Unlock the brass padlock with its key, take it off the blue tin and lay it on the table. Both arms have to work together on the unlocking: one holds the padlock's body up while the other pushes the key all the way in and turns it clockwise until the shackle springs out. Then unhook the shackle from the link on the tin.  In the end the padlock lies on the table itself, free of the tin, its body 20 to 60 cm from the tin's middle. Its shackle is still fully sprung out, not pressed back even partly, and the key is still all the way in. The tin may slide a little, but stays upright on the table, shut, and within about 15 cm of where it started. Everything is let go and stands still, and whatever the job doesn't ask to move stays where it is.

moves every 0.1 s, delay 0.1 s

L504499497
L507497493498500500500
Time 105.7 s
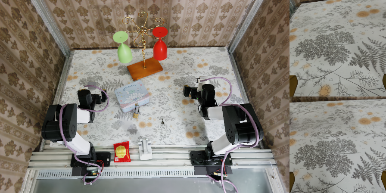C560 R568715387494544590600504505100 L417719385491544589599511505100

L516494485496501499492
L521489478495500499492
L525486472494499499488
L526490468491497499492
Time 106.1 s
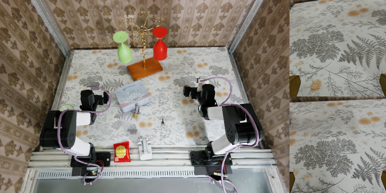C560 R568715387494544590600504505100 L424716382495546589599510500091

L521497468489496499500
L519501466487495499491
L517501465487494499491
L520495465488494499495
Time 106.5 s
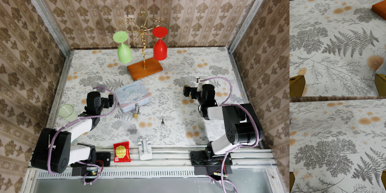C560 R568715387494544590600504505100 L435713373498552585600509497079

L521488467489494500491
L521484469490493500491
L519484469490493500495
L517486467490492500491
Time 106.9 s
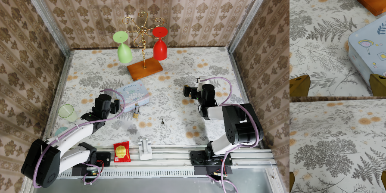C560 R568715387494544590600504505100 L446710363501561579599507493068

L516486466491492501491
L516484466491492501495
L516483468492492501491
L516485469492491501491
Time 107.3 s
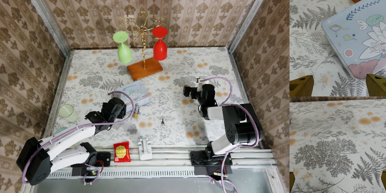C560 R568715387494544590600504505100 L457707352503569573599505491058

L515489471491492502495
L517493473491492502492
L520494477491492502492
L519495481492493503500
